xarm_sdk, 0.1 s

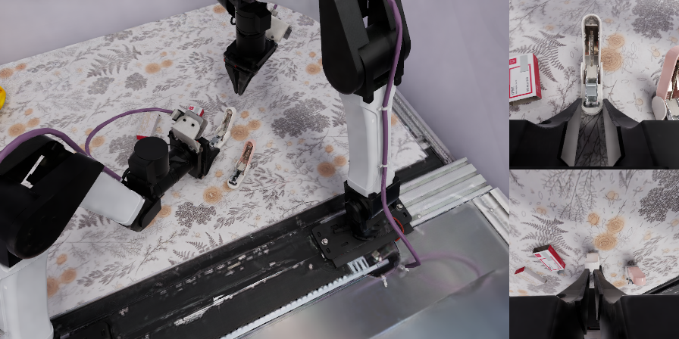R 365 -199 104, 4 -1 -100, -87 -50 -3, 8. L 302 -92 18, 49 -83 -26, -86 -51 1, 27. Camera -124 -12 690, 43 -19 -88, -41 -91 0
right.set_servo_cartesian([365.0, -199.0, 104.4, -178.3, -1.4, -60.2])
right.set_gripper_position(71)
left.set_servo_cartesian([302.3, -91.8, 17.9, 178.4, -75.1, -57.6])
left.set_gripper_position(249)

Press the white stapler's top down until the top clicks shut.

right.set_servo_cartesian([365.6, -197.0, 69.6, -179.5, -0.8, -58.7])
left.set_servo_cartesian([302.3, -91.8, 18.0, 178.4, -75.1, -57.6])
left.set_gripper_position(114)
